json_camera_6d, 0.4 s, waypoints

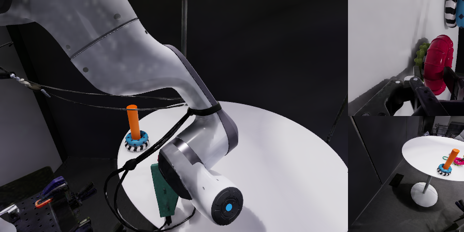R 0 175 638, -28 6 96, -19 -98 1, 39. Camera 494, -2 -88 -48
{"arm": {"position": [0.000, 0.175, 0.638], "rotation": [-0.942, 0.176, -0.285, -0.185, -0.983, 0.006], "gripper": 0.039}}

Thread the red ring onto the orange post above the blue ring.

{"arm": {"position": [0.000, 0.175, 0.638], "rotation": [-0.939, 0.179, -0.293, -0.187, -0.982, 0.000], "gripper": 0.000}}
